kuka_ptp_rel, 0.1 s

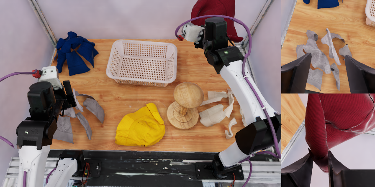R joints 17 90 95 -32 24 -69, 458 -270 348, 90 -15 -42, 38 -23 90, 25. L joints -2 38 60 -50 -12 -5, 216 327 281, 87 16 -46, 18 -98 -1, 60. Camera -170 13 951, 51 3 -86, 2 -100 -2

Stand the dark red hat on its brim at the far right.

R: PTP_REL {A1 -1.22, A2 -0.23, A3 -0.33, A4 -0.10, A5 -0.61, A6 -3.73}
R: GRIP(0.0)
